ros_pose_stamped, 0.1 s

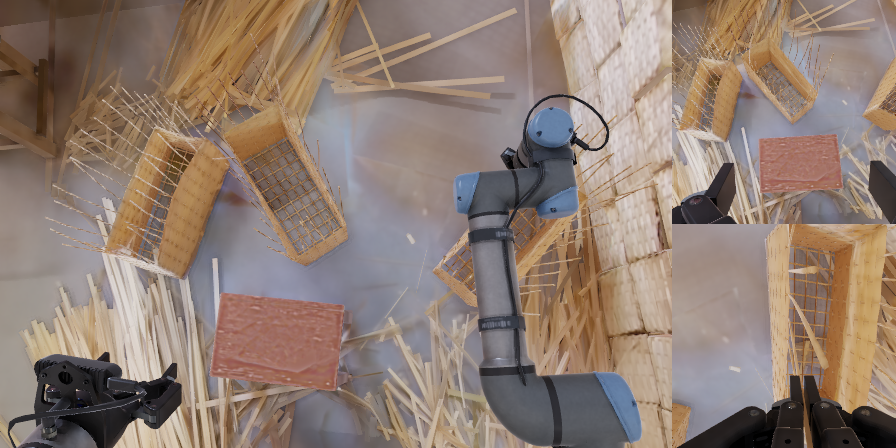R 839 -247 139, -4 -3 -100, -56 -82 5, 4. L 368 328 728, 48 0 -88, -2 -100 -1, 88. Camera 438 2 1512, 18 12 -98, 13 -99 -10
right_pose: {position: {x: 0.8394, y: -0.2469, z: 0.1387}, orientation: {x: 0.955, y: -0.296, z: -0.017, w: 0.020}}
right_gripper: {position: 0.0042}
left_pose: {position: {x: 0.3679, y: 0.3284, z: 0.7275}, orientation: {x: -0.969, y: 0.011, z: -0.248, w: 0.001}}
left_gripper: {position: 0.0876}

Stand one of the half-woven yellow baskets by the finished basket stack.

right_pose: {position: {x: 0.8416, y: -0.2500, z: 0.1376}, orientation: {x: 0.979, y: -0.199, z: -0.018, w: 0.025}}
right_gripper: {position: 0.0000}
